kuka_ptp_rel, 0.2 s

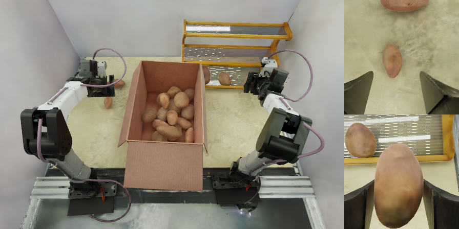R joints -26 91 54 5 -17 -9, 416 -456 132, 85 -9 -51, -12 -99 -1, 68. L joints -5 100 74 -27 -2 -2, 429 273 102, 58 -2 -81, -3 -100 1, 73. Camera -122 -17 859, 48 -4 -88, -6 -100 1

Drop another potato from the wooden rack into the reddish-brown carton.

R: PTP_REL {A1 3.67, A2 -6.19, A3 1.58, A4 -5.42, A5 2.41, A6 0.54}
R: GRIP(26.6)
L: PTP_REL {A1 -0.05, A2 -0.03, A3 0.12, A4 -0.02, A5 -0.05, A6 -0.05}
L: GRIP(73.7)
